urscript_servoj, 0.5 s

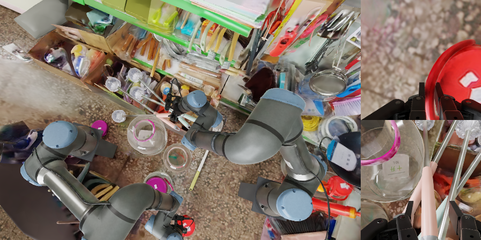R joints -20 -133 -111 -3 101 -25, 294 110 353, -6 42 -90, 99 13 0, 46. L joints -197 -160 -89 -21 90 -121, -315 -95 109, 0 0 -100, 22 -97 0, 14. Camera -11 -34 1509, 23 7 -97, 28 -96 0
servoj([-0.3407, -2.3290, -1.9391, -0.0472, 1.7710, -0.4441]) # right
rq_move(121) # right
servoj([-3.4383, -2.7953, -1.5501, -0.3698, 1.5718, -2.1059]) # left
rq_move(215) # left

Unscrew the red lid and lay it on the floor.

servoj([-0.3399, -2.3292, -1.9388, -0.0467, 1.7710, -0.4435]) # right
servoj([-3.4360, -2.9408, -1.4471, -0.3277, 1.5724, -2.1037]) # left
rq_move(245) # left
